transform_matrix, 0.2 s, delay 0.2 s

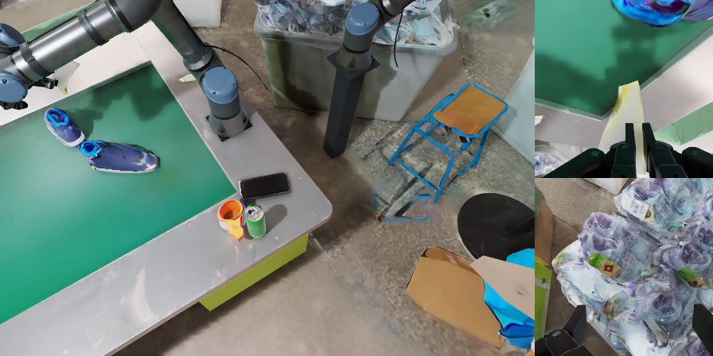R 372 -362 420, 49 2 -87, 1 -100 -1, 88. L 298 790 240, 45 -43 -78, 76 64 9, 9. Camera -845 591 1106, 43 -22 -87, -52 -85 -4
right matrix: 0.872 0.011 0.490 0.372 0.003 -1.000 0.018 -0.362 0.490 -0.014 -0.872 0.420; gripper: 0.088
left matrix: -0.463 0.763 0.452 0.298 0.634 0.641 -0.433 0.790 -0.620 0.086 -0.780 0.240; gripper: 0.009

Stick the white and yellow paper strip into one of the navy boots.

left matrix: -0.530 0.528 0.664 0.252 0.431 0.841 -0.326 0.836 -0.731 0.114 -0.673 0.236; gripper: 0.000
